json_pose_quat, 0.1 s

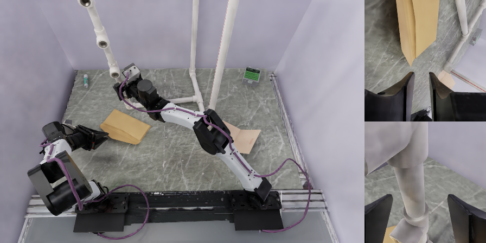R 474 247 201, 71 71 4, 71 -71 1, 72. L 263 320 98, 68 -41 -61, 54 -29 79, 20. Camera -183 12 944, 52 -3 -85, -2 -100 2
{"right": {"position": [0.474, 0.247, 0.201], "rotation": [0.272, -0.640, -0.270, -0.666], "gripper": 0.072}, "left": {"position": [0.263, 0.320, 0.098], "rotation": [0.388, 0.775, 0.452, 0.210], "gripper": 0.020}}

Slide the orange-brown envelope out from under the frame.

{"right": {"position": [0.446, 0.223, 0.203], "rotation": [0.274, -0.639, -0.272, -0.665], "gripper": 0.073}, "left": {"rotation": [0.387, 0.775, 0.453, 0.210], "gripper": 0.021}}
